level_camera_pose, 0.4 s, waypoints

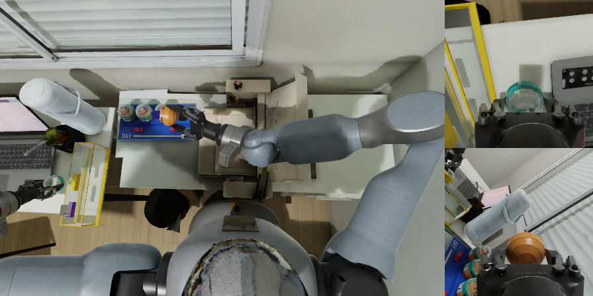R -194 721 268, -91 13 40, 12 -83 54, 64. L -681 937 81, 6 92 38, -99 1 15, 64. Camera 1002, -4 97 22, 100 5 0
R452680317409513540512417554064 L330734270506592538401501515064

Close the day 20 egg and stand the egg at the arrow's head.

R446669316404507526516438577023 L344696279523577560403516517022
